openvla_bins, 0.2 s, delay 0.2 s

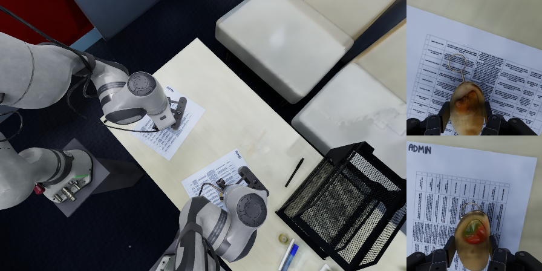R 99 226 772, -1 18 98, 64 75 -13, 49. L -161 -72 843, 0 19 98, -28 94 -18, 51. Camera 852, 0 -19 -98

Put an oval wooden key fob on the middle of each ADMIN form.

127 127 130 128 127 128 25 128 128 128 128 128 128 31
